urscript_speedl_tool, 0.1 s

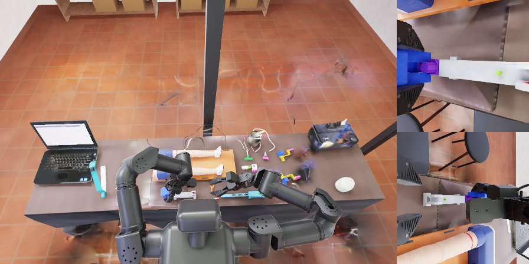R 76 1203 380, -76 65 -4, -5 0 100, 46. L -193 1281 368, -44 90 -5, 9 -1 -100, 52. Camera 1339, 0 84 54, 100 0 0

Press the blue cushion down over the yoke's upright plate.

speedl(in_tool([0.000, 0.000, 0.000, 0.00, 0.00, 0.00]), a=5) # right
rq_move(143) # right
speedl(in_tool([0.005, 0.001, 0.007, 0.00, 0.00, 0.00]), a=5) # left
rq_move(159) # left
